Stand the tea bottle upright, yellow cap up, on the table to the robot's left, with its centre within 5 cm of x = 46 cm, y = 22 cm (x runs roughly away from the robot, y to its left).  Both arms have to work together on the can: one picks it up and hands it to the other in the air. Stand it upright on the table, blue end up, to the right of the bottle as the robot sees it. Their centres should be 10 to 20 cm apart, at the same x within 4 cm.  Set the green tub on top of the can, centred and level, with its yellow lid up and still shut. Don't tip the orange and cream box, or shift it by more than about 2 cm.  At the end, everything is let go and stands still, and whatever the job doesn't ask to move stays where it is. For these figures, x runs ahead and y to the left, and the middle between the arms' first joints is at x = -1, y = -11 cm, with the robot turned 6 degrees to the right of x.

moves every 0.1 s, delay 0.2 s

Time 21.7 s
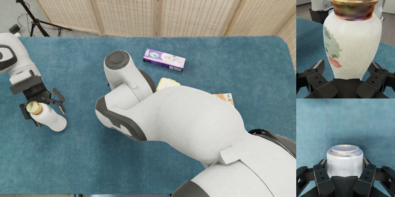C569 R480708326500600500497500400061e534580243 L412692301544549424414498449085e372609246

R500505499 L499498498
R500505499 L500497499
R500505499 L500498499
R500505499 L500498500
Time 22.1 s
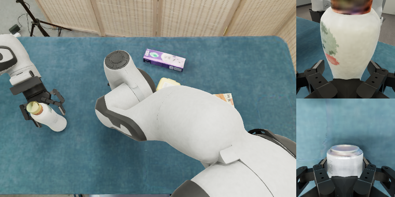C569 R480708326500600501497501400061e534580243 L412692301544548424414498449085e371610246

R499497498500501501490 L499497502
R498488498500502503490 L498495505
R494474498501505506490 L494491512
R490460497502508509490 L490487519
R489452496502508510490 L489486521
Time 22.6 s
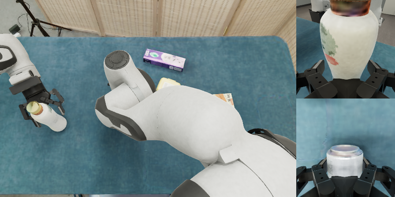C569 R480708327500600500496500400061e534580243 L411691301543548424414498450085e372610247

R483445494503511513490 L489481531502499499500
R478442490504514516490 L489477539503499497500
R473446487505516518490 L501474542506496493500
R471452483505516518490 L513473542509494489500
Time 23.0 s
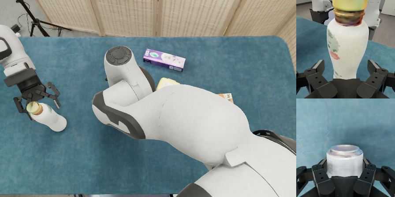C569 R475702328491600503487501401061e535578242 L408686307542549424414496449085e375610250

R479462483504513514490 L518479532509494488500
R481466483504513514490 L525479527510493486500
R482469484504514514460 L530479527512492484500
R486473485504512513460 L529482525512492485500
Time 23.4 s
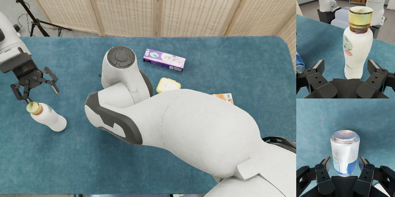C569 R464692328476597510473503404053e536573239 L410679317547552429416503446085e379611254

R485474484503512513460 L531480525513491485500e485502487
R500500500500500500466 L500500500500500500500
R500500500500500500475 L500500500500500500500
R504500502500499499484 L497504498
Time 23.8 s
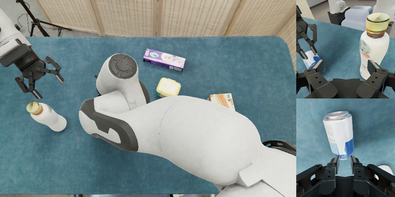C569 R457688326466592516462502408020e536572237 L417673324556553436419515443085e379611253

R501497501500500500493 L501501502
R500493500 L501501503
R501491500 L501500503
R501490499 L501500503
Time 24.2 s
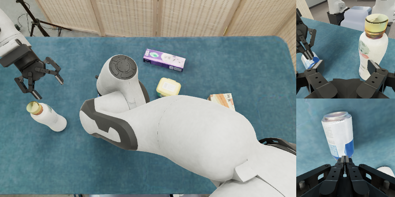C569 R457691327466593516462502408001e536573238 L416674323554553435419514443085e378611253

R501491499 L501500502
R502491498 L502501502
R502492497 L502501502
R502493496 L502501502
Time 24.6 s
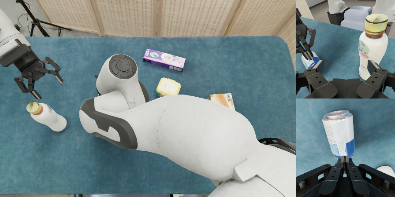C569 R457690328466593516462502408001e536573238 L416674323555553435419514443085e378611253

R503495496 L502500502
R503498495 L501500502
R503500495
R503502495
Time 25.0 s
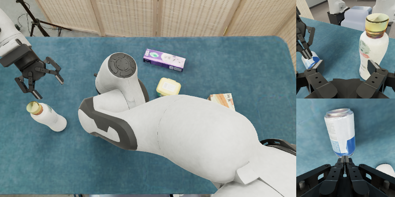C569 R457688328466592517462503408001e536572238 L416674323555553435419514443085e378611253

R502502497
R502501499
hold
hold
